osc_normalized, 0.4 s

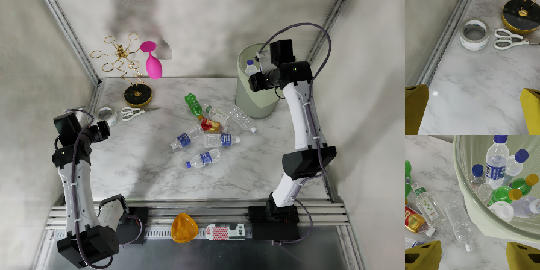R 431 -241 334, 61 9 -79, 29 -95 11, 53. L 273 403 251, 74 23 -63, 30 -96 0, 81. Camera -166 -6 965, 50 -1 -87, -1 -100 1

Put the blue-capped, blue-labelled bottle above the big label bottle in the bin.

[-0.148, 0.203, -0.162, -0.097, 0.090, 0.290, -0.15, 0.000, 0.000, 0.000, 0.000, 0.000, 0.000, -0.76]
